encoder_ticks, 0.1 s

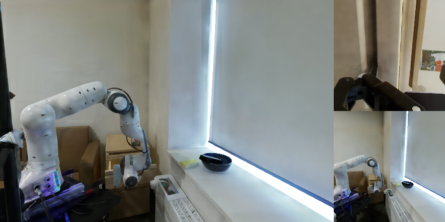R joints -33 66 5 -113 105 104 -91, 546 -16 -46, 71 69 -16, 13 10 99, 89. Camera -390 -822 528, 88 45 -12, 45 -89 2
1674,2798,2104,761,3240,3228,1018,89

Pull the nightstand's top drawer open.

1682,2807,2097,772,3229,3234,1008,90
